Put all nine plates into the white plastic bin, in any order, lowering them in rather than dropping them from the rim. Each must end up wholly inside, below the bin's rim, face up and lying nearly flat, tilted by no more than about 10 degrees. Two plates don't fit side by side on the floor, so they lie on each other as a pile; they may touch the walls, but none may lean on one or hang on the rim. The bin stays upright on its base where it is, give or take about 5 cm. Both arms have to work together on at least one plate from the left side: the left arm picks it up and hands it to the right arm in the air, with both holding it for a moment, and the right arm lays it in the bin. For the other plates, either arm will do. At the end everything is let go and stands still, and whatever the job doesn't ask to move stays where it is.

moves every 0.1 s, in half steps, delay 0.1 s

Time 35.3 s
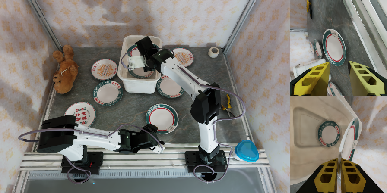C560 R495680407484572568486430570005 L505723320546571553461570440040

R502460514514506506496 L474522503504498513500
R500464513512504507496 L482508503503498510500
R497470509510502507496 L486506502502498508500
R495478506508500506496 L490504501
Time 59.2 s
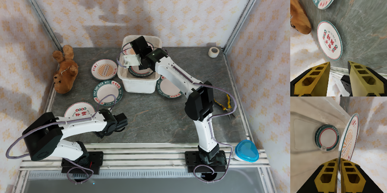C560 R489686411485572568486431571005 L427723331444574538559568456039

R513570531490504501496 L499532519507502496500
R510580528487504500496 L504532520507502496500
R507602523484502496496 L506534519507502496500
R504586513484500496496 L505528515
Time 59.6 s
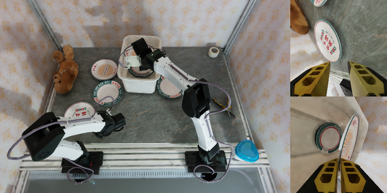C560 R491695417487574566488433573005 L426727332445574539560568457039

R503584512487500498496 L503528516
R502576514490500501496 L499528519
R502566514492502502496 L497530518
R501568512494502502514 L495528520
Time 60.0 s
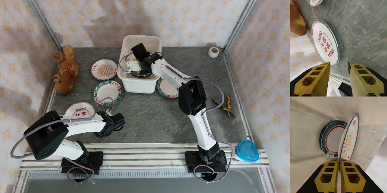C560 R491708418488578561487438577005 L425731333445574539560568457039

R502566506 L494528523
R502554501492500500509 L491524528
R505550496485500498500 L490520530
R508556498478500496505 L489516534
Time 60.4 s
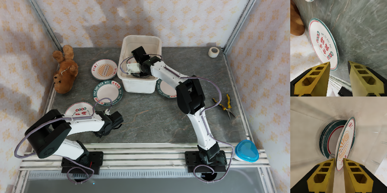C560 R490713419487578561488438577016 L423734336445574538561567458039

R508560498474502495506 L487512535
R510566493470502496506 L484510538
R514570485468502497500 L485508540504504499500
R519554473472502496517 L487508539506504498491
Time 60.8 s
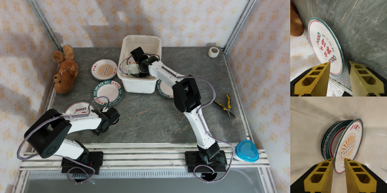C560 R489720421488583555487444582025 L419735339444574537561567457039

R521536467478502496515 L488508539508506498491
R522494469496504499508 L493510533508506498479
R524464470511504501500 L498512530508504498484
R520426477517504501500 L503512526510504497476
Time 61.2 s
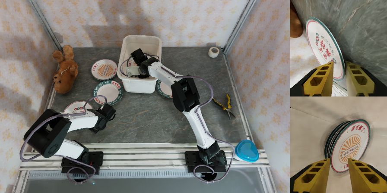C560 R490725418488584553486446583040 L416736342444574537560567456016

R516382497524506503500 L506514521508502498484
R508378506522504504500 L506516515505502496492
R517390493515504500500 L510514507500502494493
R523396485509504495500 L514508504499502490493
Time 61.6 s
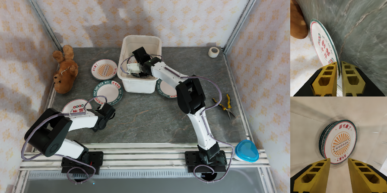C560 R490710420484576563491435576040 L415735344441570541557571459008

R527404479505504494500 L514506504499502488493
R540394459502502493500 L516476504499500488494
R553392439497502490500 L517448501496502487494
R565410423492500488500 L524426505497504488495
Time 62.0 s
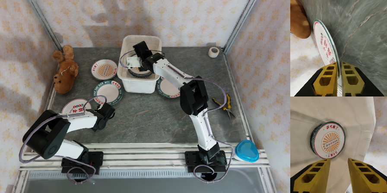C560 R491695421482570569495429570040 L415731345441569543556573461004

R569436415490500486500 L529422508495506489500
R572470410484500482500 L523410516498508501500
R563506423480500481500 L518424518501508504500
R565520423479500479500 L519420523506510505497
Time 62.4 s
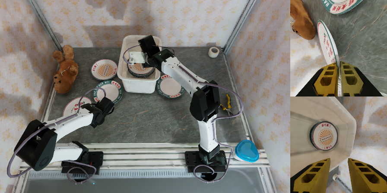C560 R496681413480566572496426567040 L419720345447574541560567456004

R571522415480500481500 L523416529506512507497
R579514406482500482500 L530402537510516505497
R566502420485500486500 L525414536511514503497
R567504422488500487500 L526414538512516505497
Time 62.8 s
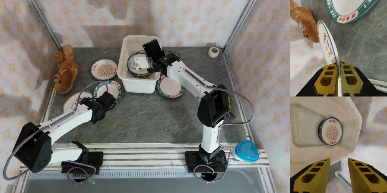C560 R503681404482569570494428569040 L422710348449574544556568452004

R570520419485500486500 L526414540510518507497
R577538408483500484500 L536402550512522507497
R563528429488500487500 L533416547516518504497
R564528433491500490500 L534420551514520504497
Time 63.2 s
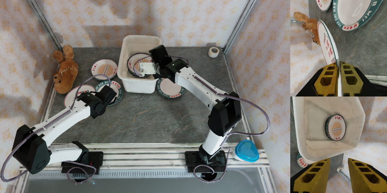C560 R510682394483571568492430571040 L426700352453573550551568448004

R566534433491500492500 L536420552512524507497
R576546424491500490500 L545408562514528506497
R561536438491500492500 L542422557516522504497
R556540444492500494500 L547426561515524502497
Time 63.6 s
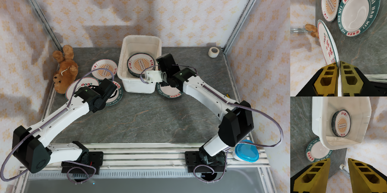C560 R518686386484572568491430571040 L430691357457571555543570443004

R555550444492500494500 L553430566515528502497
R564570433490498493500 L562420578516532499497
R554556442490498493500 L556426569520526496497
R549556448492498494500 L564426577522526491497
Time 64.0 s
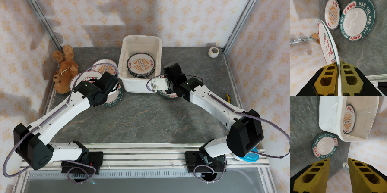C560 R525693379486572568491430571040 L435685362462571559532570436004

R544560452493496496500 L570426584522528491497
R553580445493496496500 L580420595524532489497
R542566452490496495500 L572426587525528486497
R536564460493496496500 L574426589527528484497
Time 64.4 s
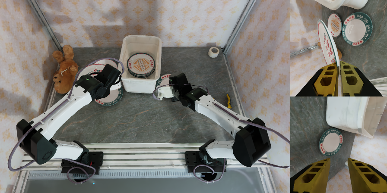C560 R531701374486572568490430571040 L442680369471572563522570432004

R532564466493496498500 L577428592527528484497
R539582462491496498500 L587424604528532483497
R533568463491496497500 L578426594528526481497
R525564472493496498500 L582428595530528481497
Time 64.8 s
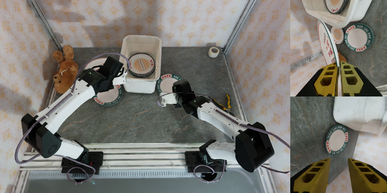C560 R536710371487572568490430571040 L449678376480572566512569428004

R519560480494496500500 L585430598529530479497
R522574481493496498500 L596430607529534479497
R519564480491496497500 L585432596529526479497
R512566490488496495500 L589432597529528477497
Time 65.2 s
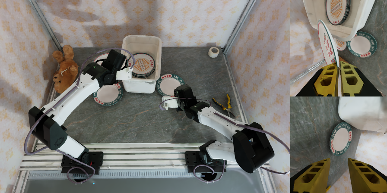C560 R537716370486570570491428569040 L457677384489574567503567426004

R506568500488496495500 L593434598529530477497
R506578505486496496500 L602436607531534476497
R507570494486496496500 L590436594531528476497
R508550485487496498500 L590440592531530476497
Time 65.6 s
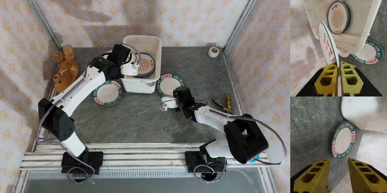C560 R537723374486570570490429569040 L466679392498575566493566425004

R509532481489496497500 L587438589531530476497
R510532478486498496500 L587438591530530474497
R513536473484498494500 L584438588530528474497
R514538471484498494500 L577434577530524474497
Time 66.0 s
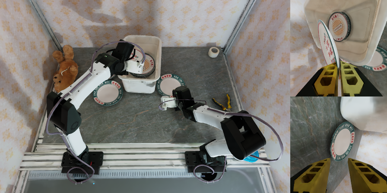C560 R536722375484568572491427568040 L472681398506576564485564425004

R514538471484498494500 L571432571533522476497
R512532476486498494500 L566430568533522476497
R507522481488498495500 L562430567533520476497
R505516488493498496500 L560430568533520476497
